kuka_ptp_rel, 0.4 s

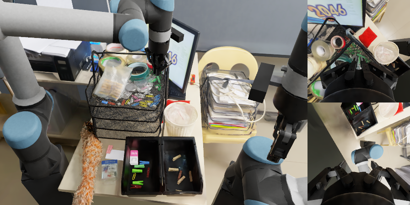R joints -160 -141 105 -49 -90 19, -128 -327 409, 0 -8 -100, 91 -41 3, 85. L joints -188 -89 97 -98 -83 -33, 284 -32 289, 12 4 -99, -66 -74 -11, 10. Camera -448 -87 794, 73 6 -68, 10 -99 2

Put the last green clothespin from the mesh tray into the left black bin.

L: PTP_REL {A1 0.11, A2 0.20, A3 0.61, A4 -0.82, A5 0.00, A6 0.11}
